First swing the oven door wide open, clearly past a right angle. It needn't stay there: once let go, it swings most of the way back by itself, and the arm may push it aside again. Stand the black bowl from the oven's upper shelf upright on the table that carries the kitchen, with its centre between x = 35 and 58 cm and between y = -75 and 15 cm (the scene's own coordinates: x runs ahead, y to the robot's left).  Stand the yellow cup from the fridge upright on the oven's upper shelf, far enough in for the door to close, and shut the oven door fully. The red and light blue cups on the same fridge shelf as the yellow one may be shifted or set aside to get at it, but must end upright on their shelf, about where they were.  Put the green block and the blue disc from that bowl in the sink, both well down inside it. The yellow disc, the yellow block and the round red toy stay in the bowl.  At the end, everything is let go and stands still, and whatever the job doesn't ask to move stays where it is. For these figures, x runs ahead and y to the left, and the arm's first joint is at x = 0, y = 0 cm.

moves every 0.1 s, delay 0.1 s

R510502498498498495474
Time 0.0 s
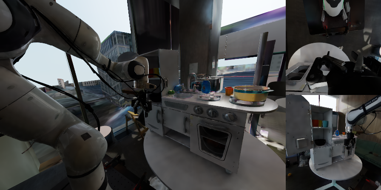C514 R489569388489599489425499566087e426471304

R520505495496496490474
R533508492494493483478
R540510490492492479487
R544512488491491477500
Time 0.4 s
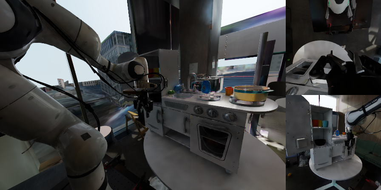C514 R496570387502599485421511561061e426471305

R546513487491491476500
R547513486491491475500
R547513486491491475500
R546513486491491475500
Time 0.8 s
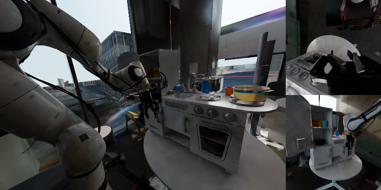C514 R510573384528593478421535551061e425470309

R545513486491490475500
R545512486491490475500
R545512487491490475500
R545512487492490476500
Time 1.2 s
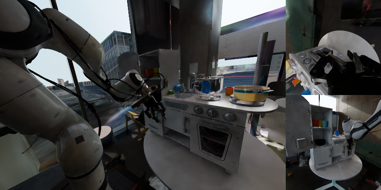C514 R525576380553580473429560538061e425469314

R544512488492490476500
R544513489492490477500
R543513490492490477500
R543514492493490477500
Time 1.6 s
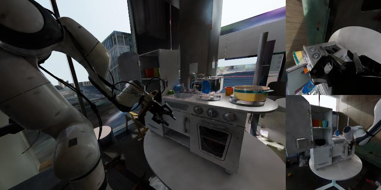C514 R539578376575561473444579524061e430469321

R543514493493490478500
R544513492493490477500
R545512493492491477500
R547511495493490476500
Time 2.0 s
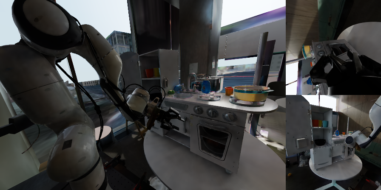C514 R551581372589539477462592511061e440469329

R548511497493490476500
R550512500494490478500
R550513502494491481500
R544512503496493485500
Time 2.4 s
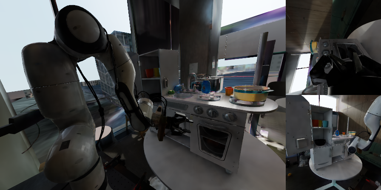C514 R564583370598515484485599499061e455471335

R541510505498495490500
R536508507499497494500
R532504507500498496500
R527501506500499497500
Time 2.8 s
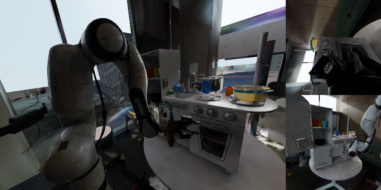C514 R574586372599507488493600497061e467476339

R522500505
R518500503
R516500502
R515501501499499498500
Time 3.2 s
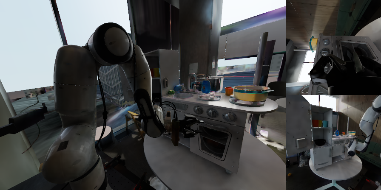C514 R579586373599505488494600498061e471478340

R515501501
R515501501
R512501500
R509501500
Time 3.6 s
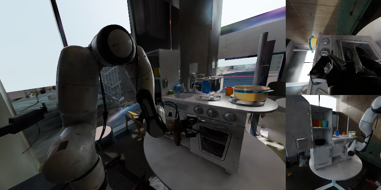C514 R582586374599505488495600498061e473479340

R507500499
R505500499
R505499499
R505499498
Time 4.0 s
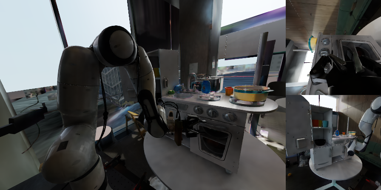C514 R583586374599504488495600498061e474479340

R504500498
R503500499
hold
hold
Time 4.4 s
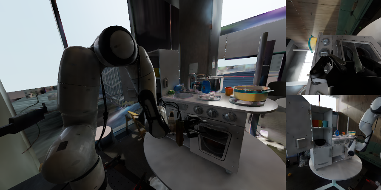C514 R584586373599504488496600497061e474479340

hold
hold
hold
R506499505500499500460
R514498510500499500460
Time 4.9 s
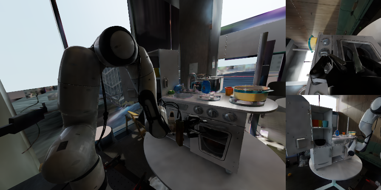C514 R584586374599504489496600496058e475480340

R513498509500500500460
R510501506500500501460
R499503491502498501460
R489504477504495501469
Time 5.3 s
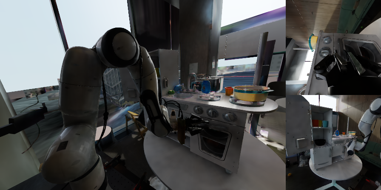C514 R587585376599502489497600496021e476480340

R484503466505493501478
R482499460505494501486
R482499456504495502486
R485499462504498503486
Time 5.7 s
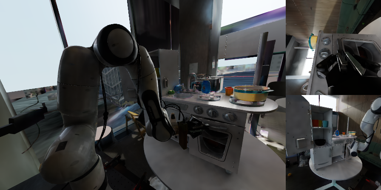C514 R584586371600501499499600497014e474479338

R488499464503500503490
R490499467503500503490
R492499470503500502490
R493499471503500502490
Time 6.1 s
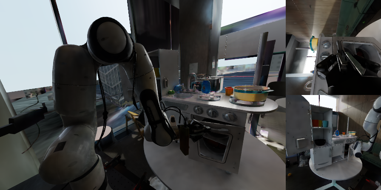C514 R582586365600501502499600498014e472477336

R493499472503501502490
R494499473503501503490
R494499474502501503490
R494499474502501503490
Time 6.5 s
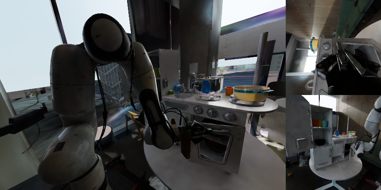C514 R582586362600502504499600498014e471476334

R495499477502501502490
R495499480503502502490
R496499483503502502490
R496499485503502502490
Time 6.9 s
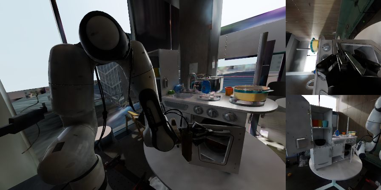C514 R581586360600502505498600498014e470476333

R496499486503502502490
R496499486503502502490
R496499487502502502490
R496499490502501502490
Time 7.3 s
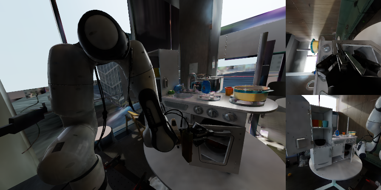C514 R581586358600502504498600498014e470475333

R497499494
R497499496
R497499499
R497499500
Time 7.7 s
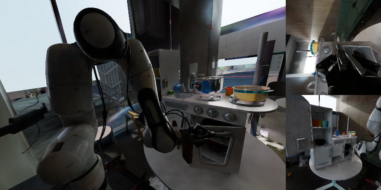C514 R581586356600503503497600499014e469475332

R497499500
R489499496496502502514
R482499492490503503514
R474500488485504504514
